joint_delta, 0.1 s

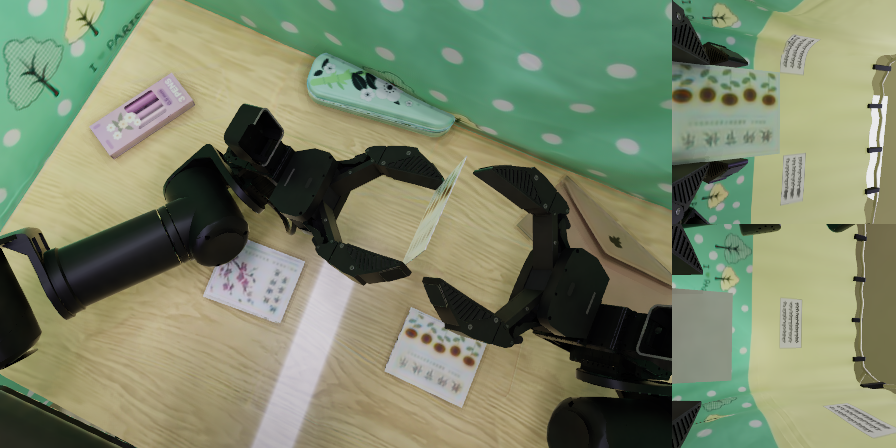R joints 11 -40 10 -108 -61 -17 72, 341 -110 294, 8 90 44, 100 -9 0, 108. L joints -18 18 -45 -82 48 -25 -63, 340 -105 244, -6 -88 47, -100 7 0, 88. Camera 184 -72 765, 23 9 -97, 38 -93 0

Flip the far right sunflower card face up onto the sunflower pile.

R559436440458498507459501 L503541485462455531542489
